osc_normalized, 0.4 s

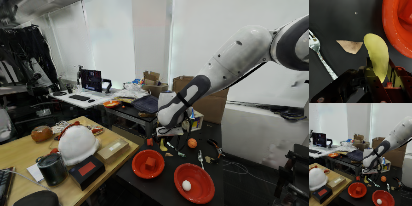R 693 139 74, 2 4 -100, 52 85 4, 26. Camera 322 527 563, 70 -61 -36, -66 -76 1

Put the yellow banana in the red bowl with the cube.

[-0.025, 0.217, 0.052, 0.182, 0.004, 0.397, 0.99]
